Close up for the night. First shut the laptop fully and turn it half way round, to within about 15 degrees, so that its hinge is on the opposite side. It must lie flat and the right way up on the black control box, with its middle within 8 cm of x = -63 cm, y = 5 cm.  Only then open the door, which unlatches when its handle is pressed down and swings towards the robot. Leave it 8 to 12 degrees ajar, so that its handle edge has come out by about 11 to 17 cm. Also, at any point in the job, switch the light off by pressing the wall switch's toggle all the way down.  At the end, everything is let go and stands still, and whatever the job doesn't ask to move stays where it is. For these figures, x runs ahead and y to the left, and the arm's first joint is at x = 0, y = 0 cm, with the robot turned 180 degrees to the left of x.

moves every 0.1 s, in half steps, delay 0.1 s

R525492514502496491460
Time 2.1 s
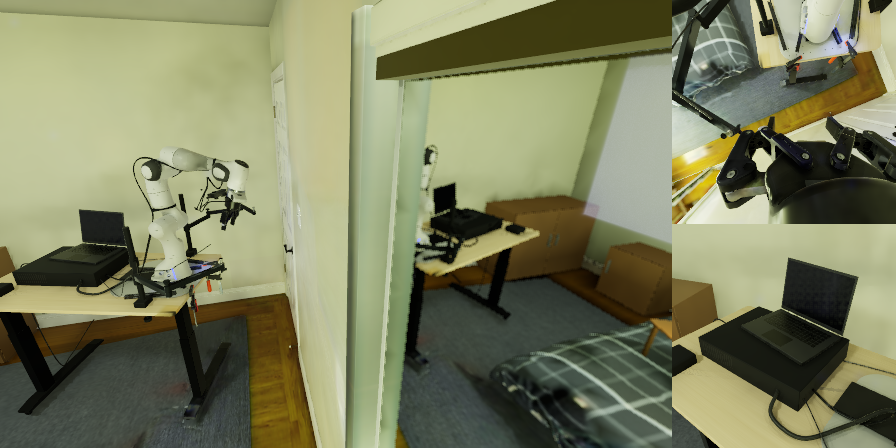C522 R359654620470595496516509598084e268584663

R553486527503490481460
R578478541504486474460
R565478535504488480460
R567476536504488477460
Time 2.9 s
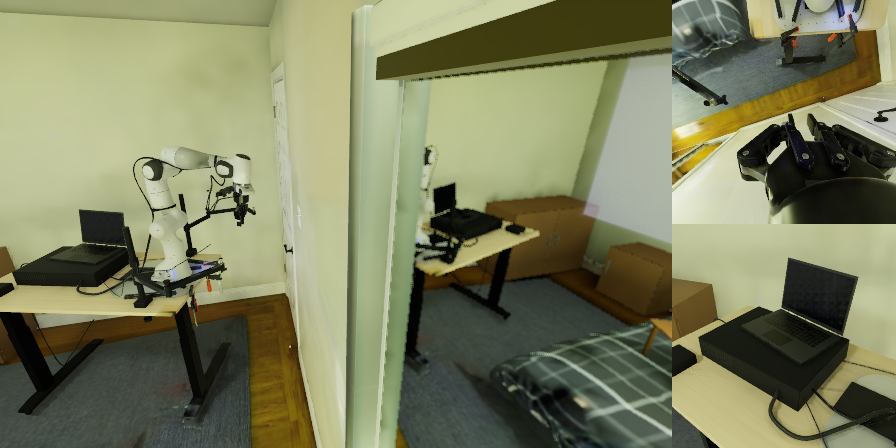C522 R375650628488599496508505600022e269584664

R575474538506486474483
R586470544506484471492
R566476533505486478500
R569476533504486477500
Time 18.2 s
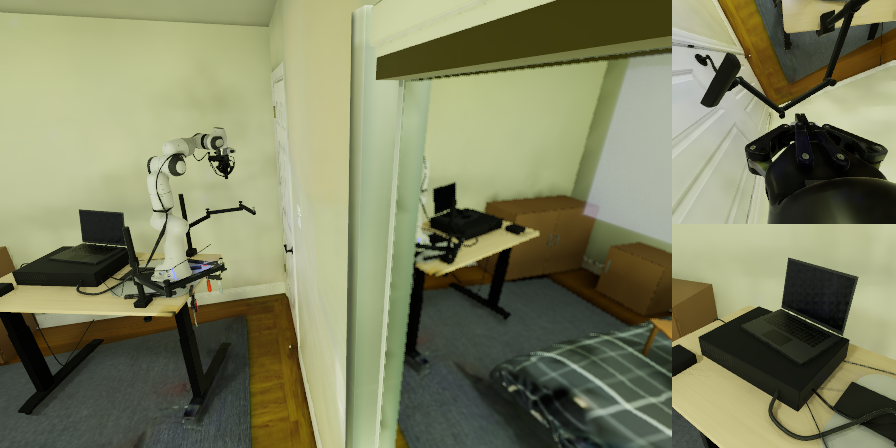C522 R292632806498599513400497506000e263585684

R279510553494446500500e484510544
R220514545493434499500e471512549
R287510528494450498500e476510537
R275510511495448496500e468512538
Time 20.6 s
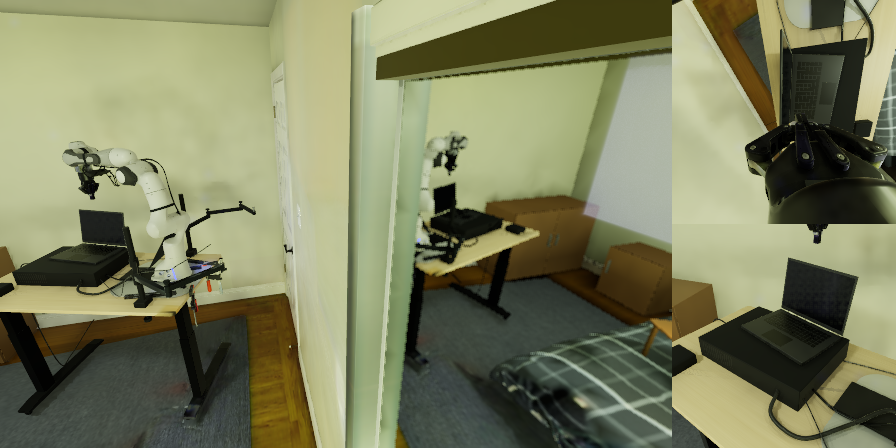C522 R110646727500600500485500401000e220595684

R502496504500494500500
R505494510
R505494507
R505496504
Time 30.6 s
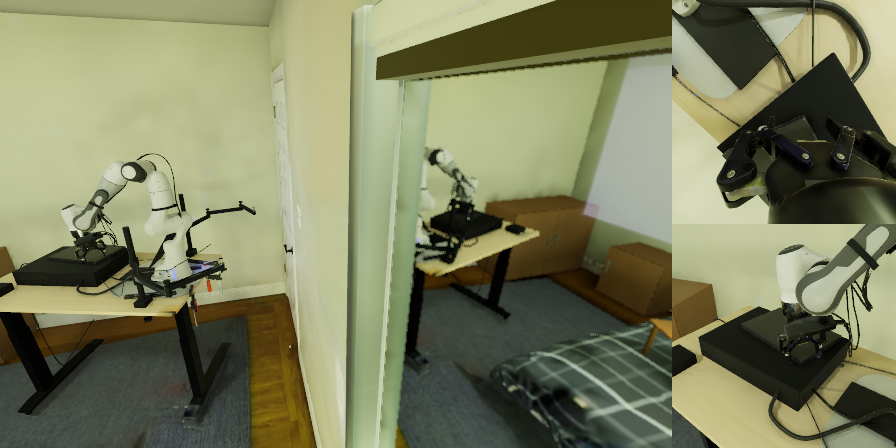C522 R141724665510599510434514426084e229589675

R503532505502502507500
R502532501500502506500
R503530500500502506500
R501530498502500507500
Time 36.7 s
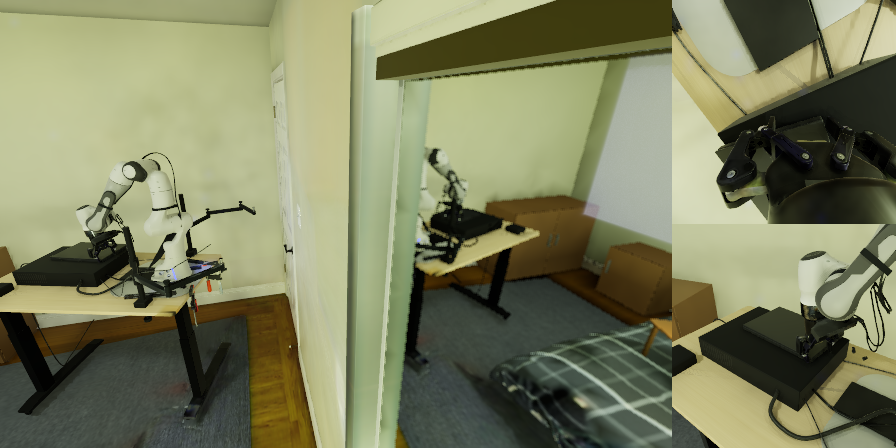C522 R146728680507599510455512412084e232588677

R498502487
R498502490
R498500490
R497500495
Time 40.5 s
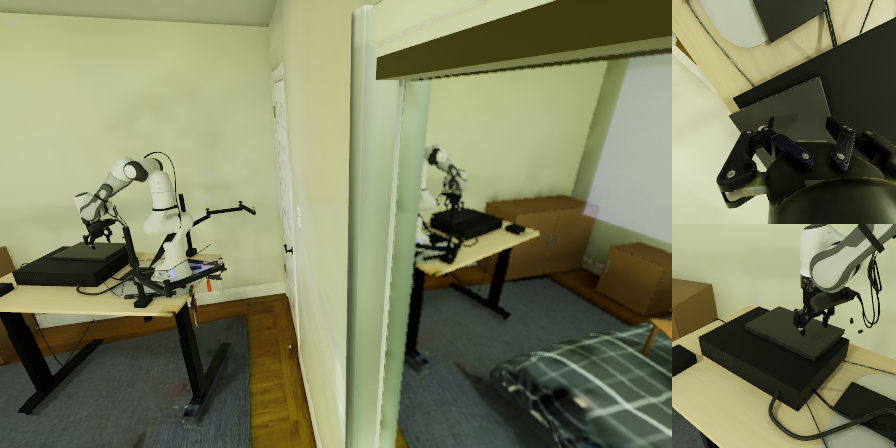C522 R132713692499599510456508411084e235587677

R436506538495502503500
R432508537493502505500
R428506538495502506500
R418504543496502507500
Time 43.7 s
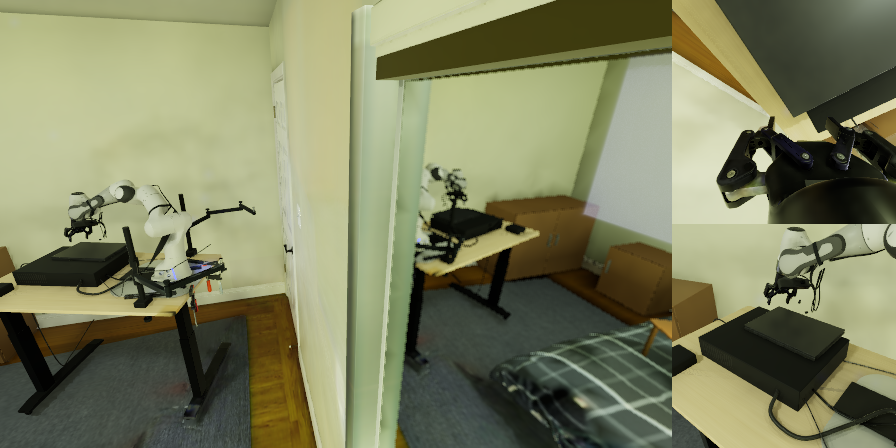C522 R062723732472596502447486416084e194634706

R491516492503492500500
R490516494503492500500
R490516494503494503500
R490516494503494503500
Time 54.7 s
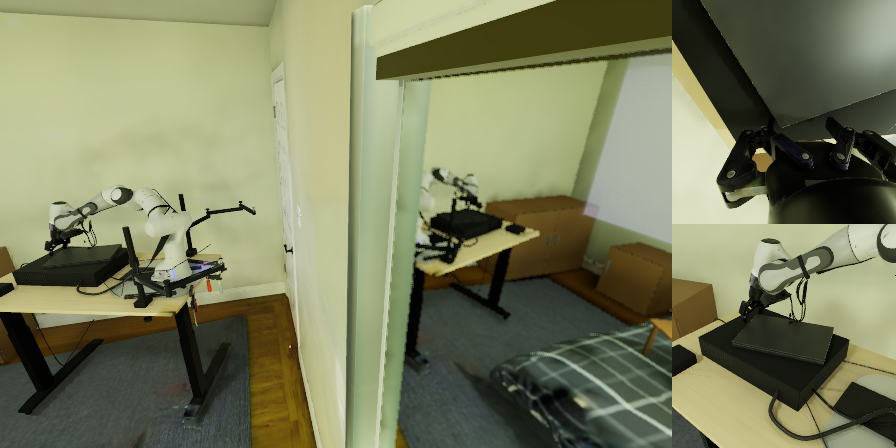C522 R054728694470595494492491401084e189638700

R509510397493480496500
R512512387492476494500
R515514381492474494500
R500500500500500500500
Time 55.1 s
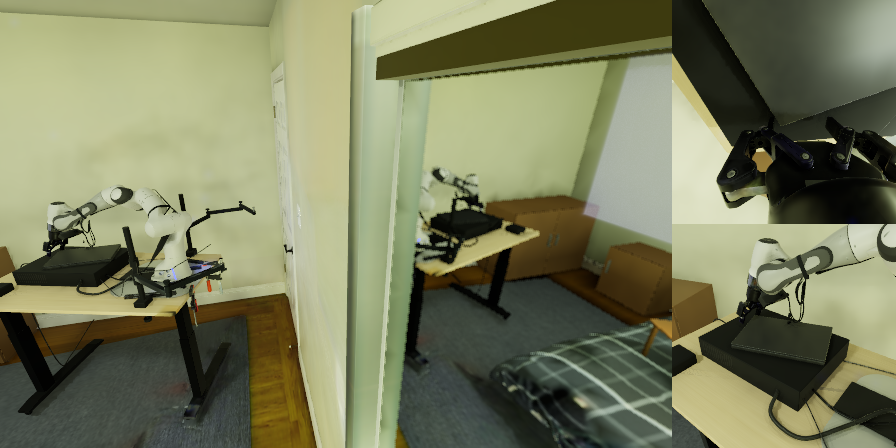C522 R054727691470595493496491400084e189638700

R500500500500500500500
hold
hold
hold
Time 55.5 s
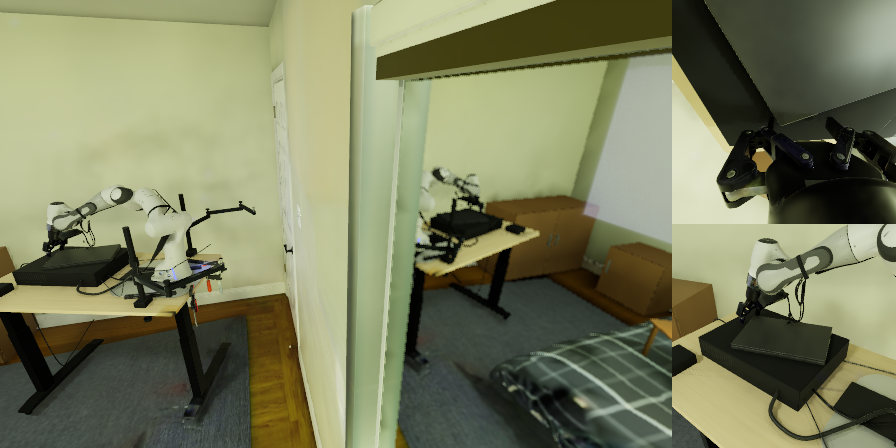C522 R054727691470595493496491400084e189638700

R499508504497498497500
R499516507493496496500
R500518500492494494500
R502516494492494494500
R501510477494492495500
R498506462496492499500
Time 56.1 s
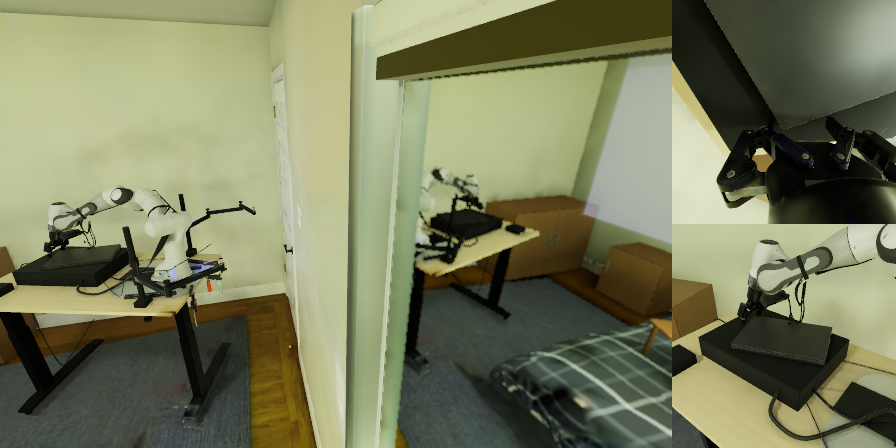C522 R055729691472595491496489401084e189639700

R499502452497490497500
R499502439496490499500
R502502423497488500500
R504502406497486500500
R508500386497480497500
R511500373495474496500e493504486
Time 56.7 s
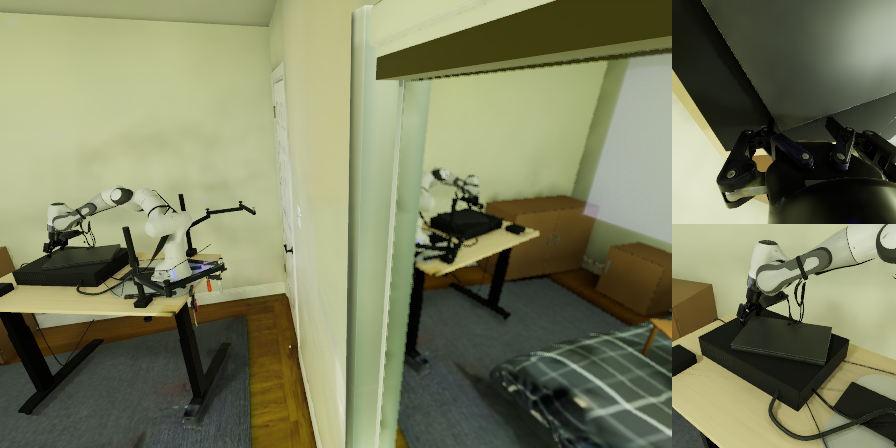C522 R055729688472596491499490401084e189639700

R519500364495470496500e493504486
R525502366495468493500
R532500370497466492500
R539502368496464489500
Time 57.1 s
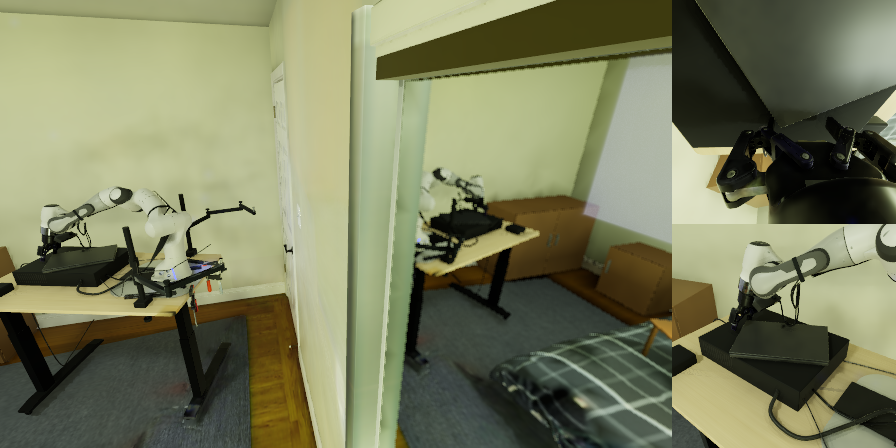C522 R056728674474596487511490401084e188638698

R544502364498464487500
R550502364496462486500
R544502390498470487500
R550500392498470487500
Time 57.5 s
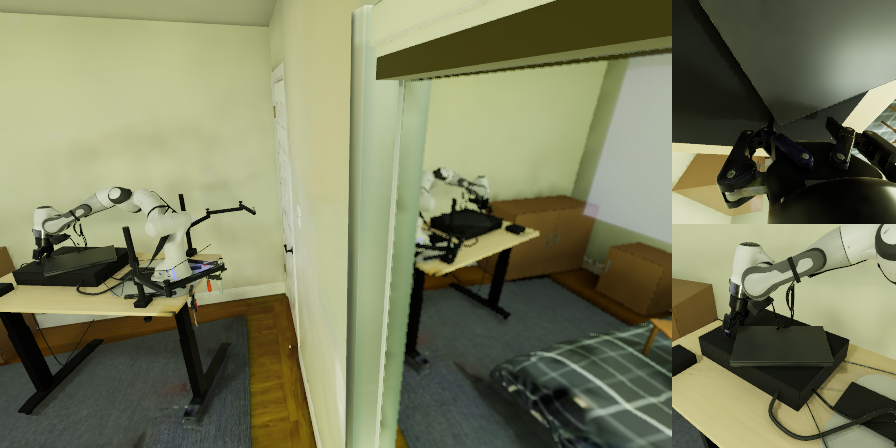C522 R059728662479596484524490403084e187638695

R500500500500500500500
R500500500500500500500
R499500504
hold
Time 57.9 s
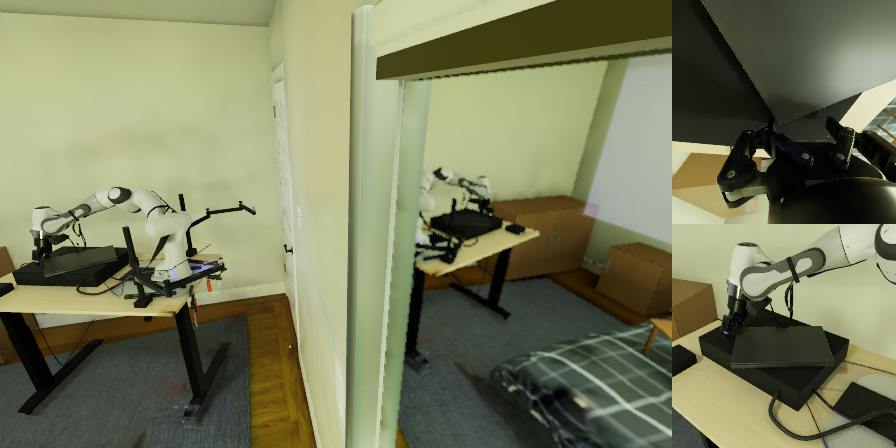C522 R060728661479597484526490404084e187638695

hold
R503504508498496496500
R508510515496492489500
R512510510496490489500
R510510503496490489500
R510506485497490492500
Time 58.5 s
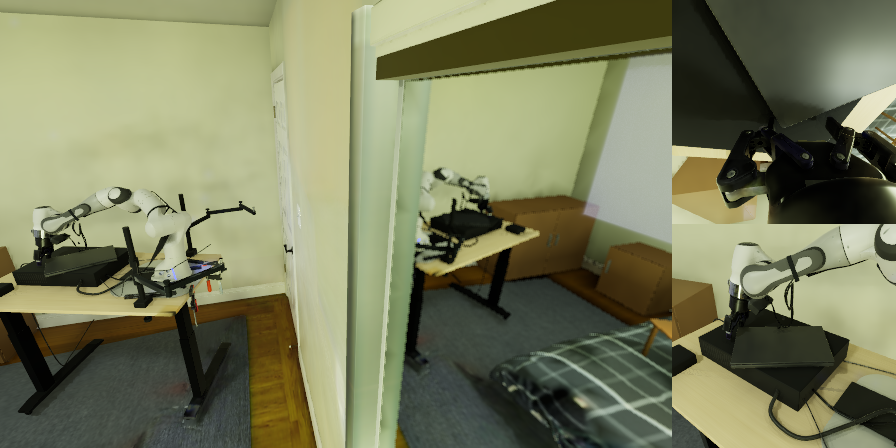C522 R061729663483597484527488404084e187638695

R512502471497490495500
R512500458497490497500e499510504
R518498447497490497500e500506506
R526498430497488497500
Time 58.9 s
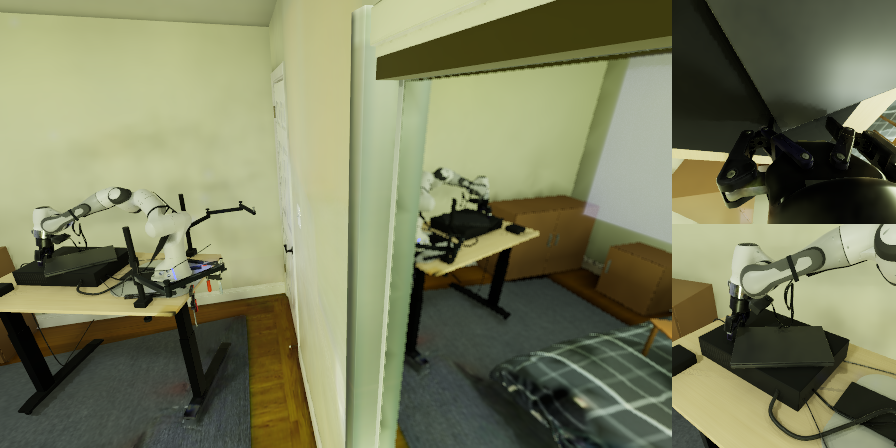C522 R062729663484597484529489405084e187638695

R533496418495488496500
R543496403497482492500
R553498398496478489500
R565498390499472486500
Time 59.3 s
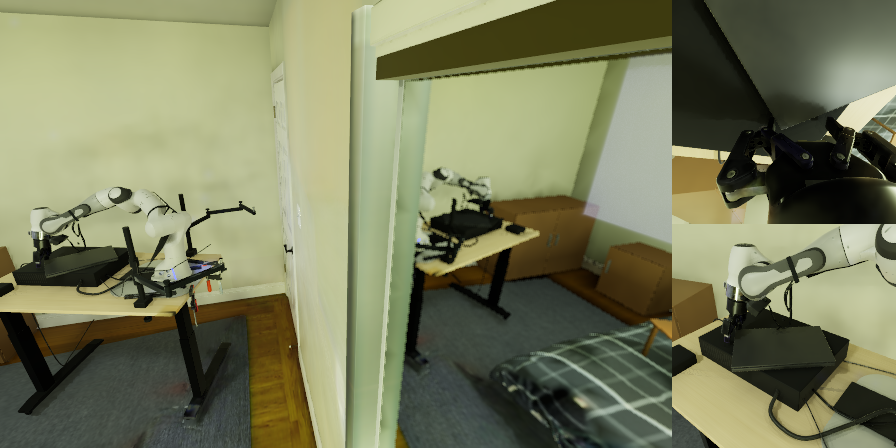C522 R064729655485597482534488407084e187638695

R573498386503466484500
R582498386504464483500
R589498386506462481500e499490483
R582496407506468484500e499492489
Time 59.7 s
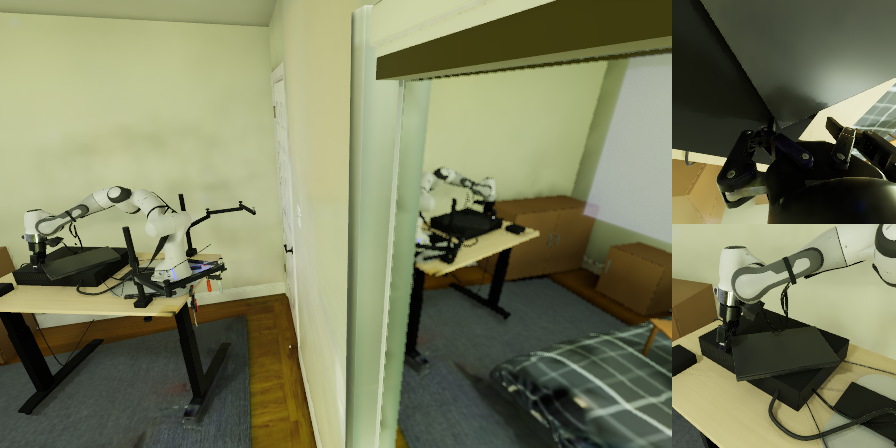C522 R070729644491598482544488411084e186637693

R500500500500500500500
R500500500500500500500
R491502513
R492502509
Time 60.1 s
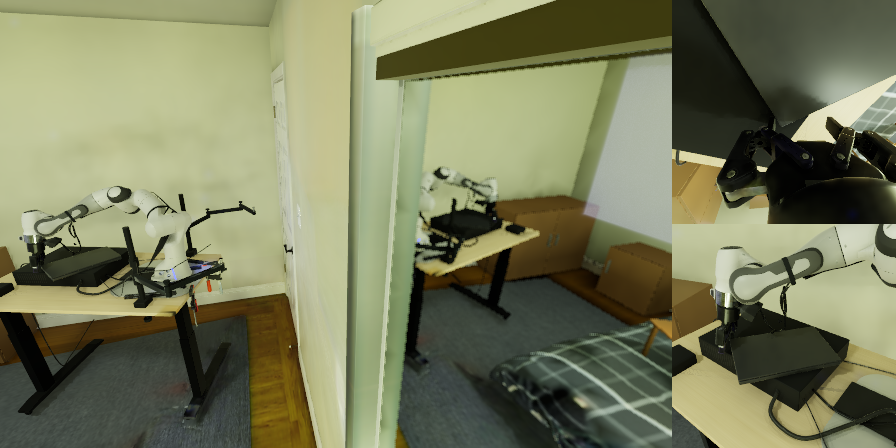C522 R071729643492598483546488412084e186637692

R492502503
R492500501e498498493
R492500501e498498493
R492500501
R500500497501490496500
R508502497502480488500
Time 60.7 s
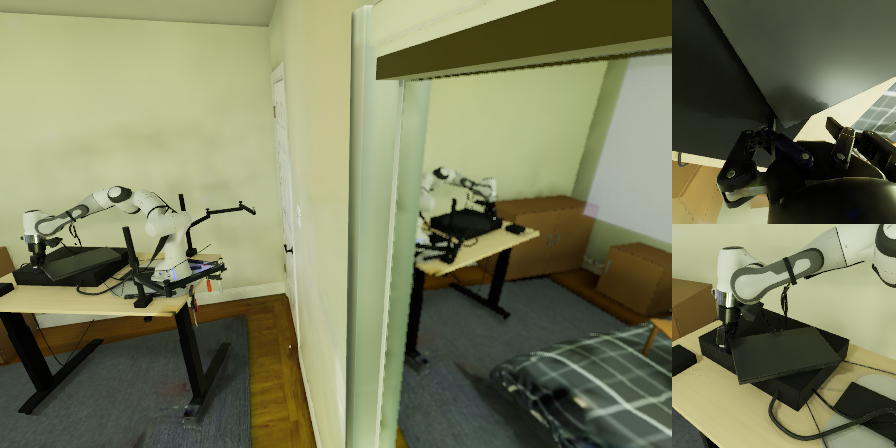C522 R071729644492598482546488412084e186638693

R517502486502482488500
R521500476501486490500
R524498468501490493500
R531496466500492494500e500500503
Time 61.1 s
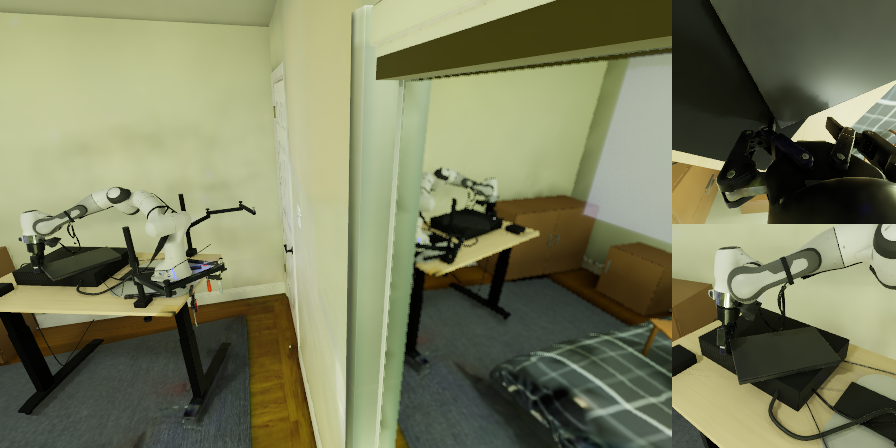C522 R072729643496598483550488415084e186638692

R540494456501490493500e503494505
R551492443499488492500
R564492431499486489500
R575494424500482487500
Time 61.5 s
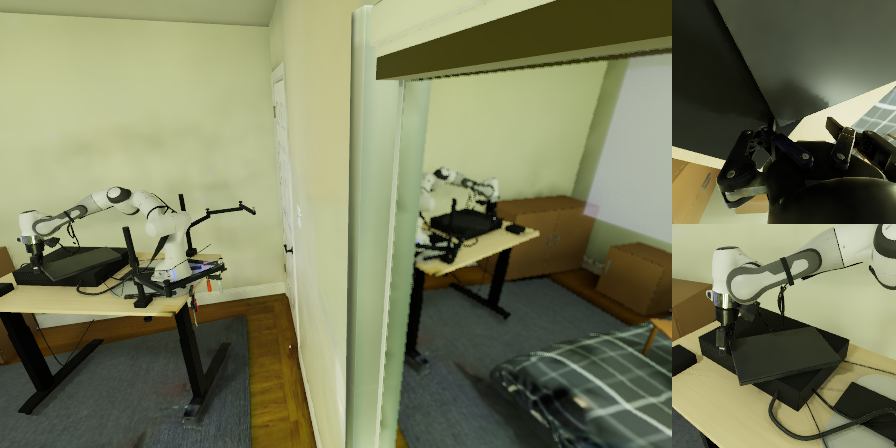C522 R074729639496599484554489417084e186638691

R587496422503476484500
R596496421507472482500
R607494420508468481500
R614492421511466481500e506474492
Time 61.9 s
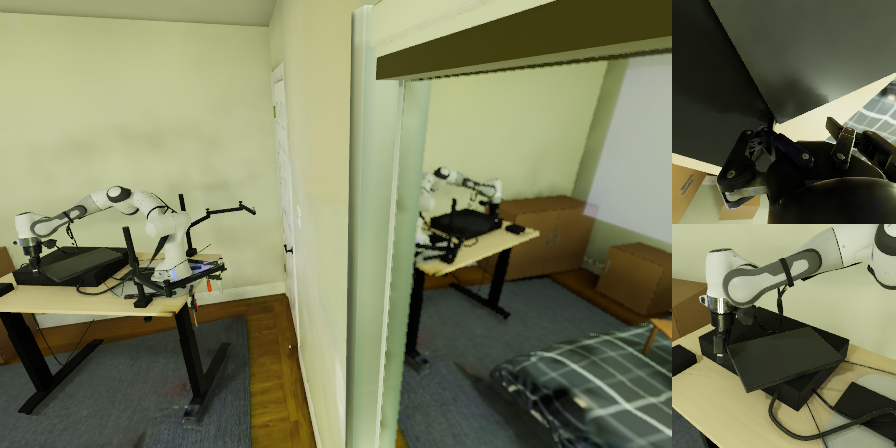C522 R080729631501599484561487422084e186637691

R622492425510464485500e513468503
R625490430508464488500
R604492452505472491500
R609492461505472491500
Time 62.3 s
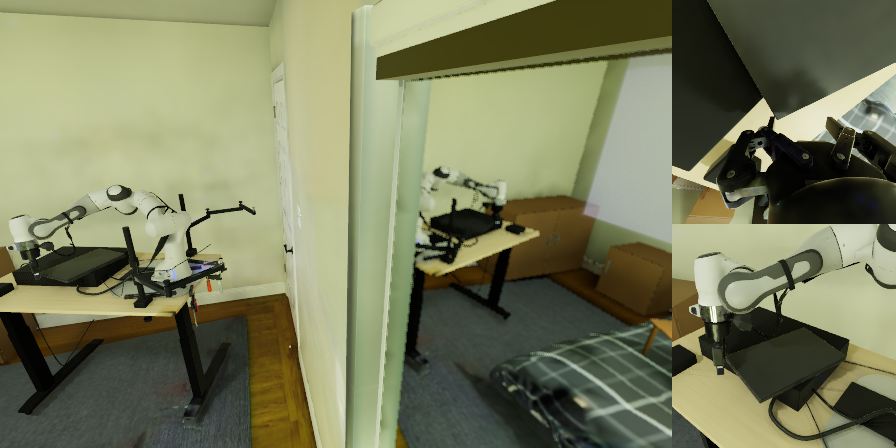C522 R091728620507599488572487431084e186636689

R610492473505470494500
R585492493505476497500
R558490510507482498500
R533490520507490501500
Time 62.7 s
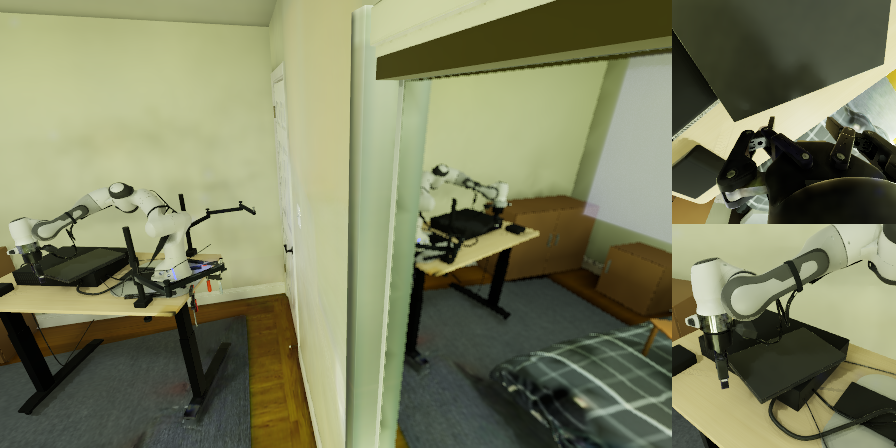C522 R103728612511599488578484440084e187633691

R491488529506492502500
R457486535506494502500
R446486536506494502500
R454460529506496500500e491510482
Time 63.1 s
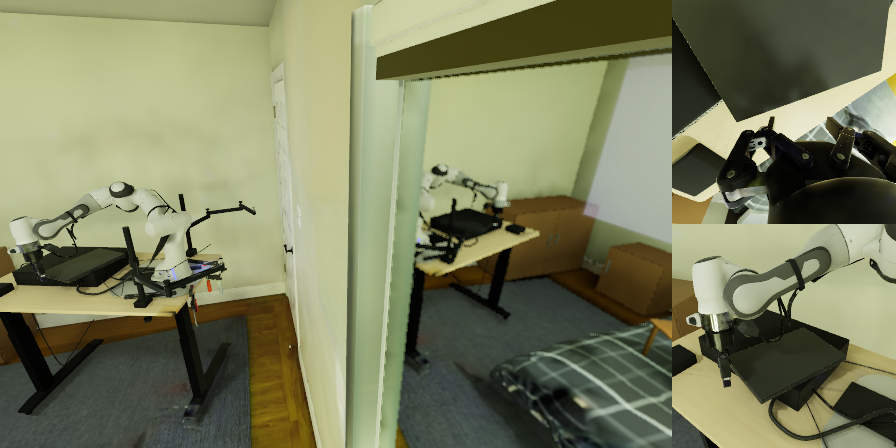C522 R102727614510599489580485441084e188632691

R471436515504496498500e494498482
R483414504504496498500
R490400502504494498500
R496426505505494497500
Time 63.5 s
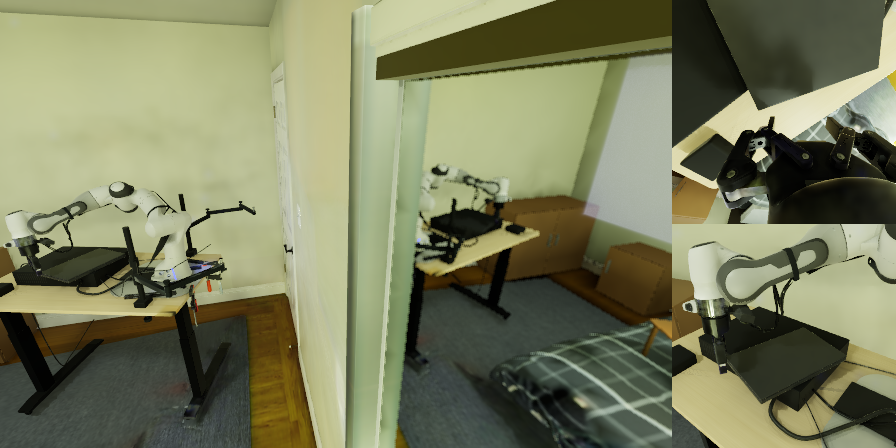C522 R096718617509599489580486441084e188632690

R502454507505496497500
R508478506504496495500
R510488506504496495500
R510490506502496494500
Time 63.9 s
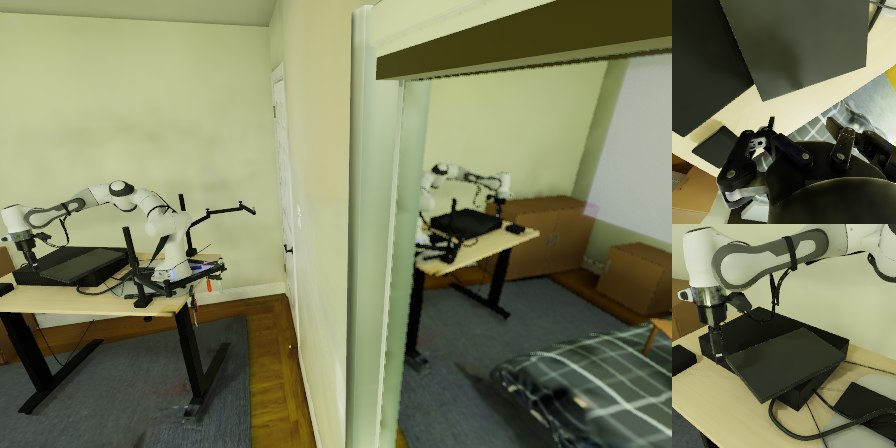C522 R095712617509599490580487442084e188630689

R510490506502496494500
R507490504
R505492504
R502496504
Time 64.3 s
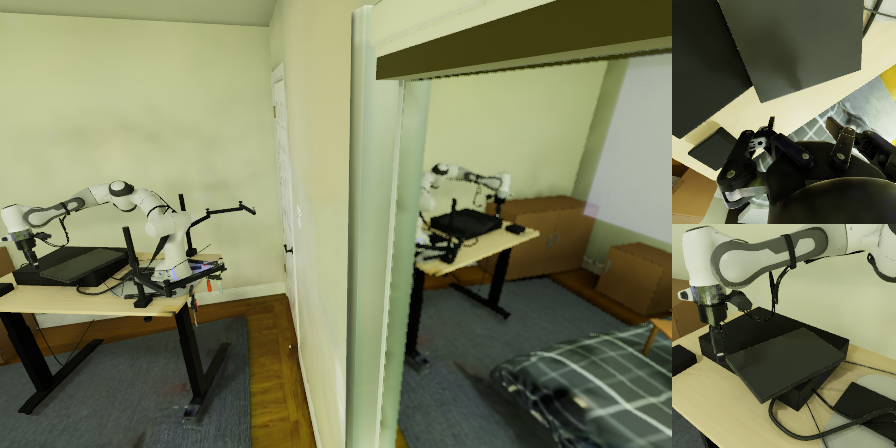C522 R096711617511599490581485443084e188630688

R499498504
R499500504
hold
hold
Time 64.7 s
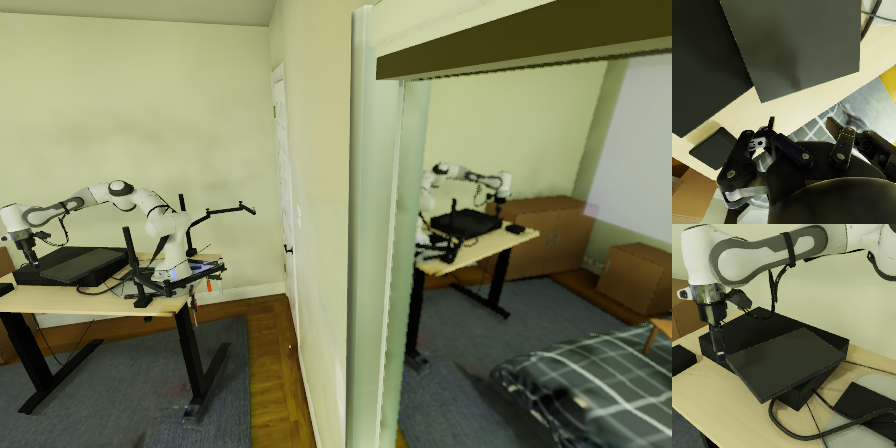C522 R096710617511599491581486443084e188629688

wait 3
R504502498502498501500e503496500
R513506500504494501500e507484498
R527510505509488502500e516466493
R546518513514482502500e529444488
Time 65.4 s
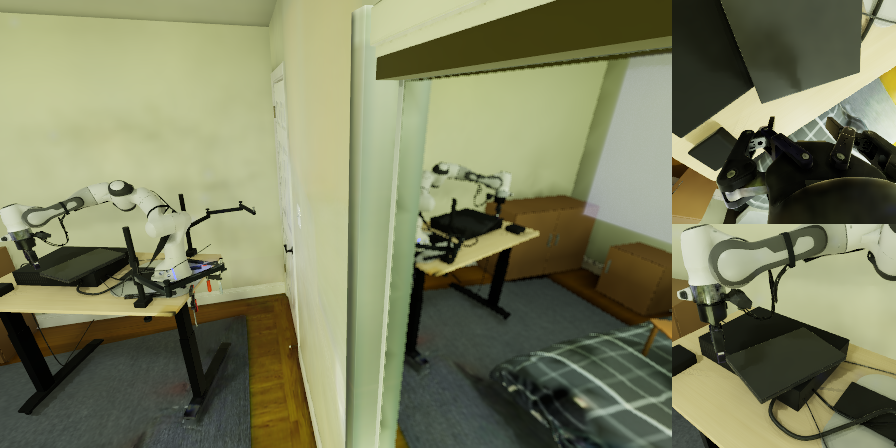C522 R097711617512599492582486445084e189627687

R562522526519478503500e544420482
R573528549520476504500e561400478
R586530578525478505500e579384472
R597530611526480504500e597372467
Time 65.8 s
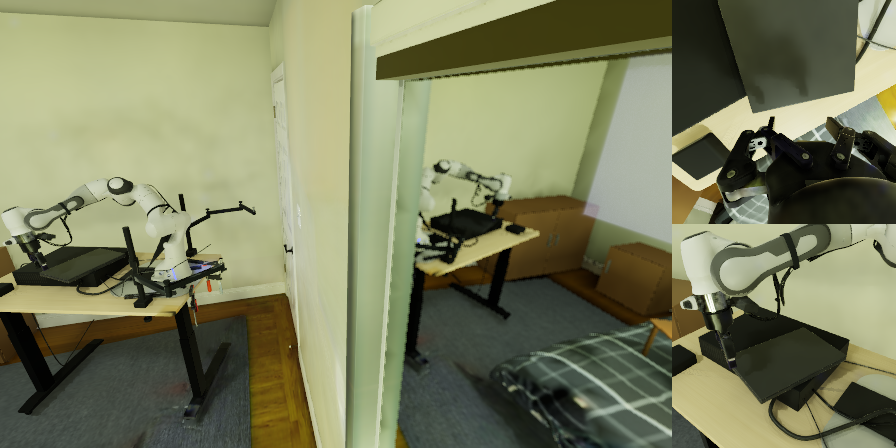C522 R106715622514599502588488453084e194618683

R607526643527486502500e616366460
R616516670526492504500e635366452
R623500689523500507500e652370445
R632486697518506510500e668378441
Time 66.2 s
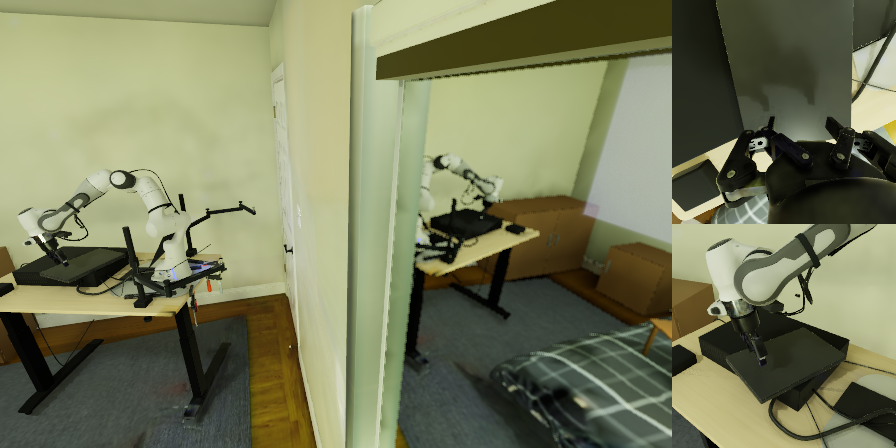C522 R118717645516598514589492456084e209602679

R642472694514512514500e682390437
R648464684509516518500e690406434
R652462664503520521500e693426433
R652464640499520526500e689446435
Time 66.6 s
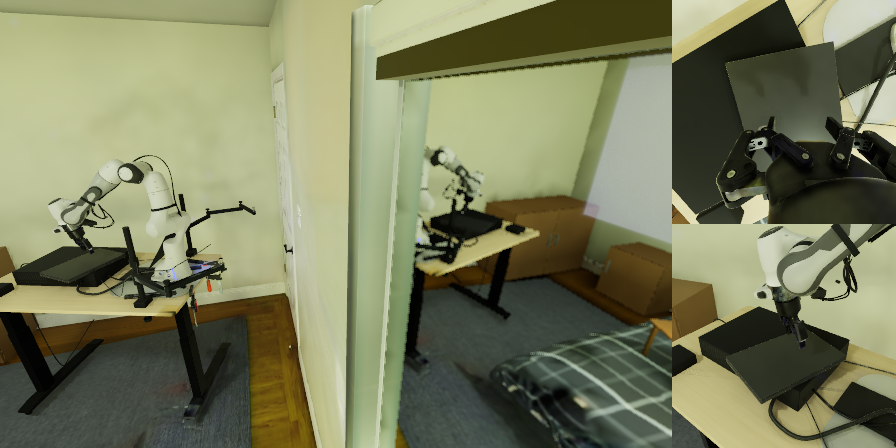C522 R132711673512598516585498448084e228590673

R645470610495520527500e682464440
R636480584494518529500e669480447
R621490561494516526500e650492454
R603502540495512525500e626502460
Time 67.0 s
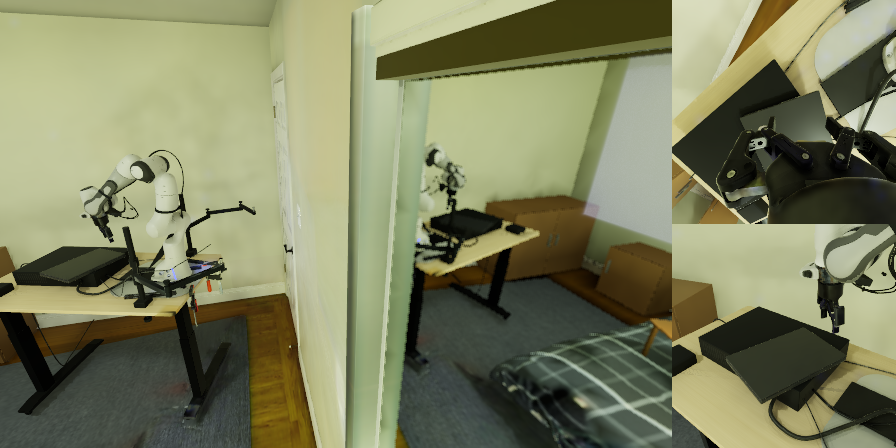C522 R149702693500599512577507436084e253583665

R582512520496508520500e597506470
R560520507497504513500e566506478
R541526495e534504487
R525528490
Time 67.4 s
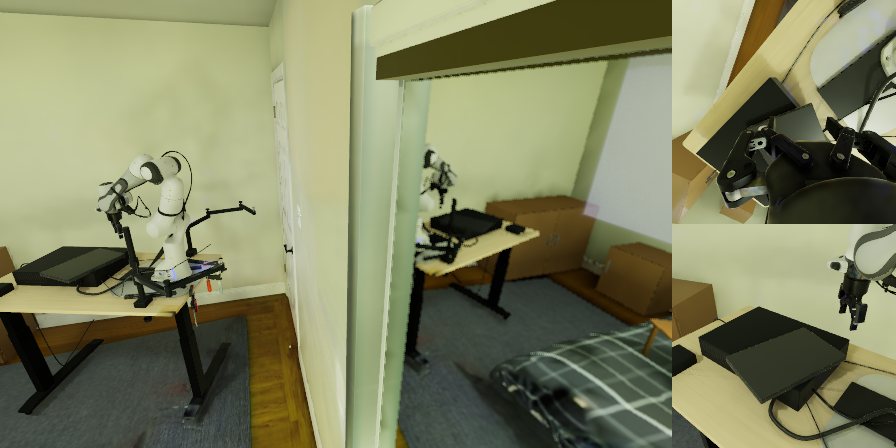C522 R159699699490599509571513431084e268584661

R515532489
R512532489503494497500
R512534492503496497500
R512534492503496497500
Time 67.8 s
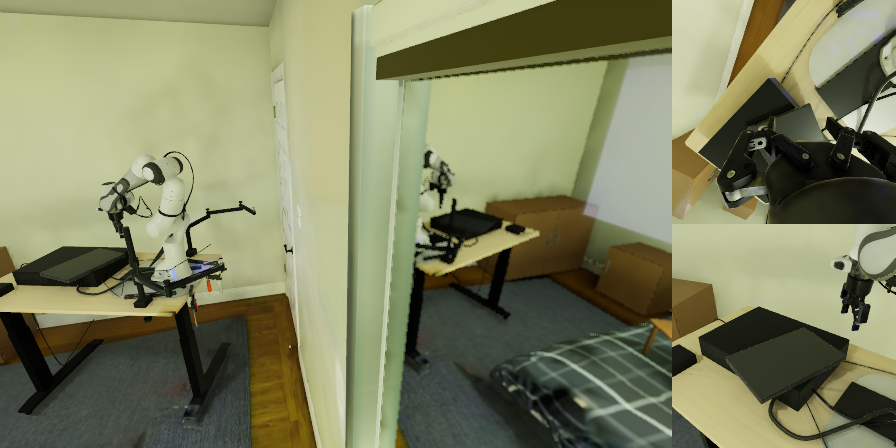C522 R161699699489599508571514431084e270584660

R510530495
R505520497
R500512500
R497504503
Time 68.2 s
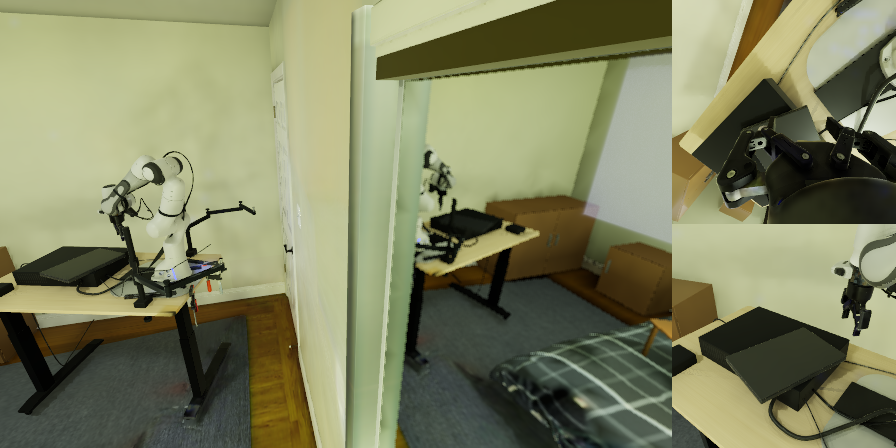C522 R162702697489599508572513432084e270584660

R498502506
R498500509
R498498509
R498498509
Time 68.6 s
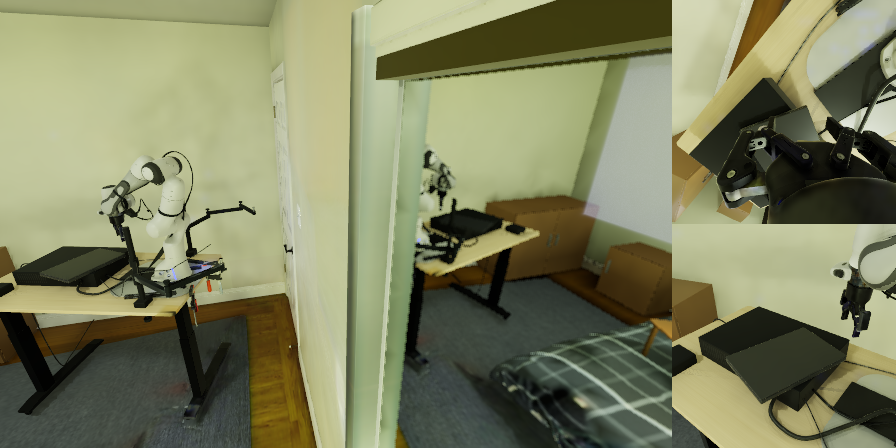C522 R162703697490599509572513432084e269584661

R498496506
R497496503
R496496502
hold
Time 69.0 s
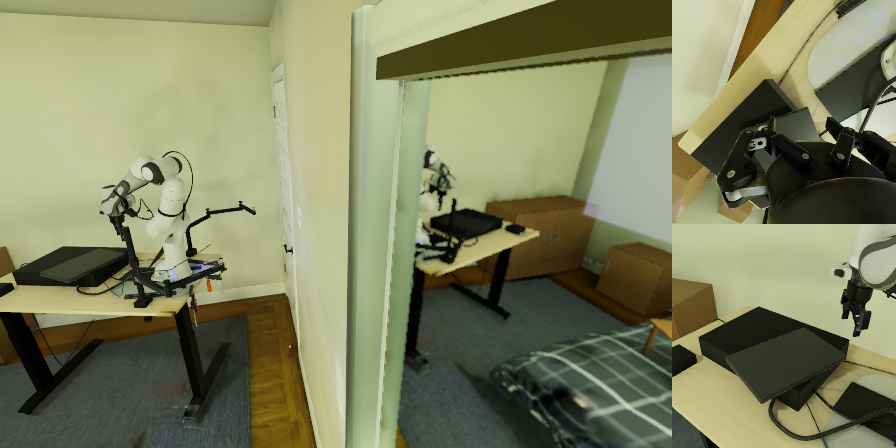C522 R162703698490599509572514432084e269584660

hold
hold
hold
hold
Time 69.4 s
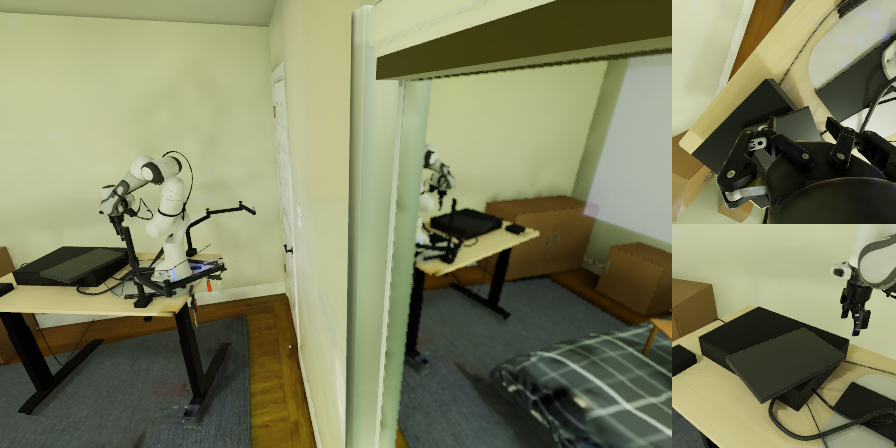C522 R161703698490599509572514432084e268584661

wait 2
R503530497
R503560497500502500500
R503572497
R503590497500504500500e430496506
R503596497e420498511
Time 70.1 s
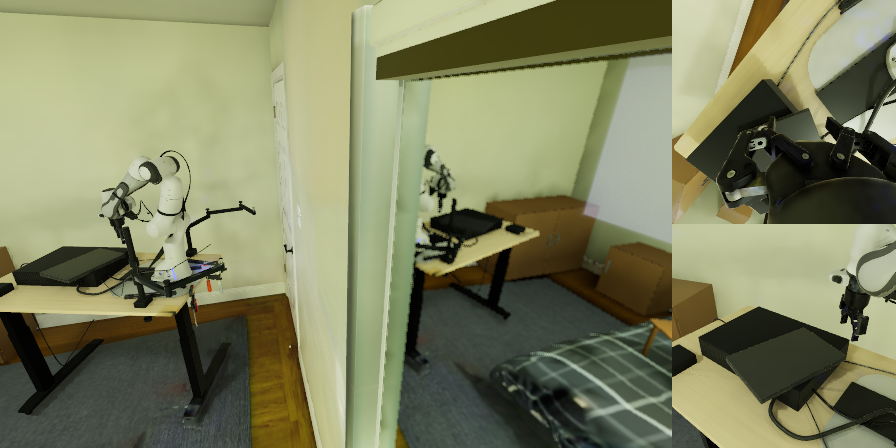C522 R162711698491599510572513432084e263583662

R501586496
R498578496
R497568497
R493560502
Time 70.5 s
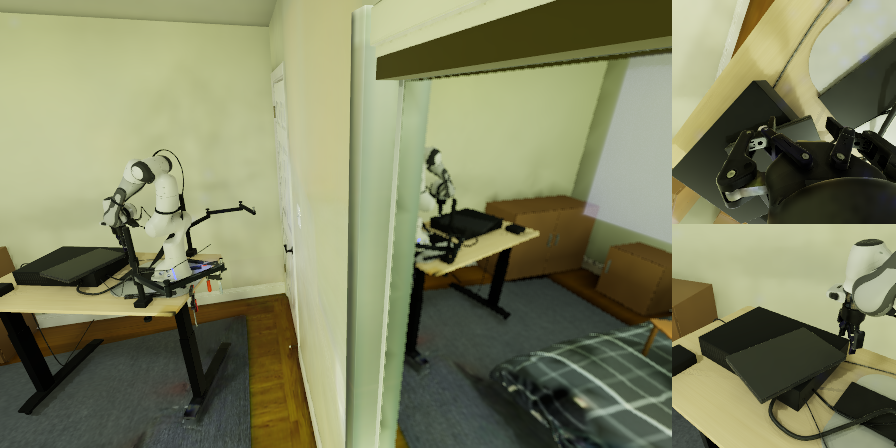C522 R161722698492599510571513431084e252583665

R492556503
R483542504
R476530506
R464510511
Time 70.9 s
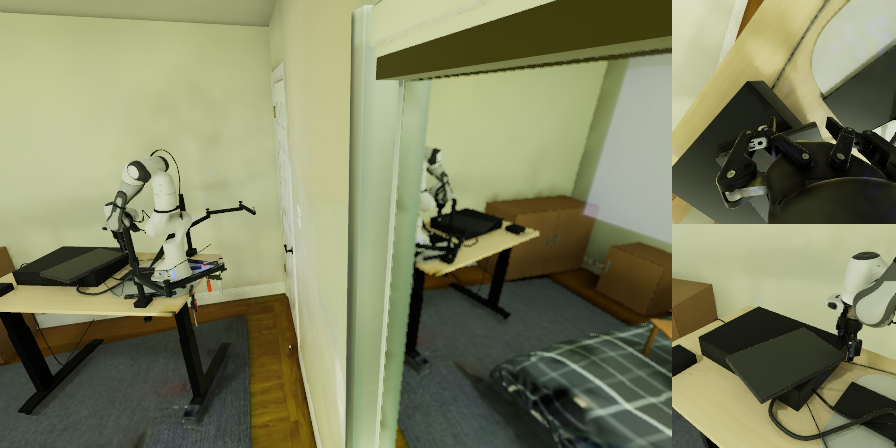C522 R160729698492599510571513431084e246584670

R457496513
R453488518500498503500
R445482521
R430480530500494506500
